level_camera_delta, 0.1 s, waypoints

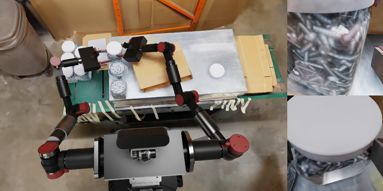R -139 1030 601, -78 57 27, 32 -1 95, 68. L -227 1071 587, 91 25 33, 35 0 -94, 66. Camera 1303, 0 96 30, 100 0 0

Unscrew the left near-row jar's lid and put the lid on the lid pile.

R500500500499500500502 L500500500500499500499
